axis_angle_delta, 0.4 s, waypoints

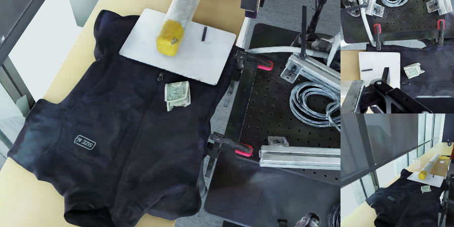R 343 6 400, -10 -3 -99, 0 100 -3, 88. Camera 307 564 940, 17 -45 -88, -94 -35 0

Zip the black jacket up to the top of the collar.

position: 2.8 0.2 -3.0; rotation: 0.13 -0.98 0.12 0.9; gripper: 4.4
